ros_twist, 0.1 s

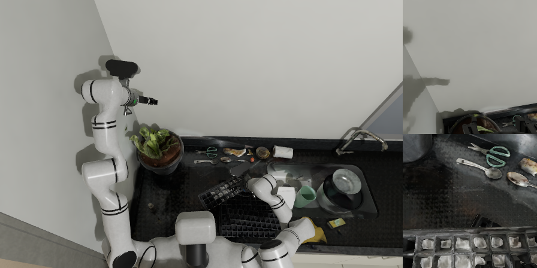R 366 -169 132, 32 23 -92, 52 -86 -4, 32. L 520 220 592, 61 -9 -79, -15 -99 0, 62. Camera -91 -10 1283, 56 2 -83, 3 -100 0

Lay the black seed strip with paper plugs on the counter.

right_twist: {linear: {x: 0.004, y: 0.137, z: -0.024}, angular: {x: 0.02, y: -0.05, z: 0.52}}
right_gripper: {position: 0.012}
left_twist: {linear: {x: 0.000, y: 0.000, z: 0.000}, angular: {x: 0.00, y: 0.00, z: 0.00}}
left_gripper: {position: 0.062}
